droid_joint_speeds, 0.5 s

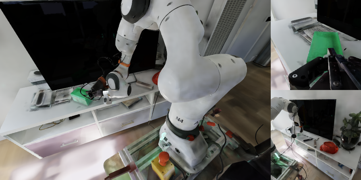R joints -11 56 23 -119 143 124 -12, 585 272 292, 71 64 -29, 66 -75 -1, 0. Camera -129 297 898, 62 -38 -68, -52 -85 0

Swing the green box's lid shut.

[-0.20, -0.34, 0.05, -0.42, -0.06, -0.07, 0.02, 1.00]
